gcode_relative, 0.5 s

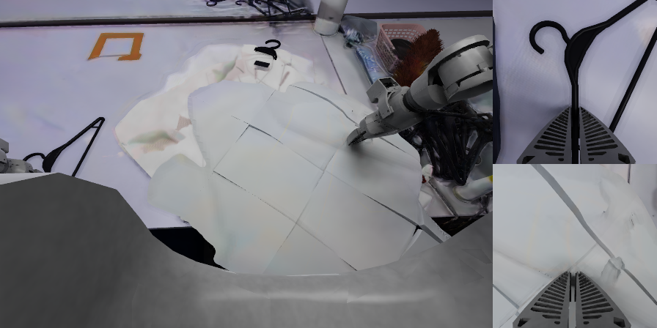R 286 -318 125, 27 5 -96, 21 -98 0, 7. L 173 729 23, 15 14 -98, 45 -89 -6, 11. Base. Head 0 60. Camera -111 26 653, 51 1 -86, 0 -100 -1

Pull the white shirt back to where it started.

T1 G91 G1 X0.0 Y0.0 Z0.0 A-0.1 B0.1 C0.0 S7.3
T2 G91 G1 X2.5 Y0.9 Z-2.9 A0.1 B-0.2 C0.0 S0.0
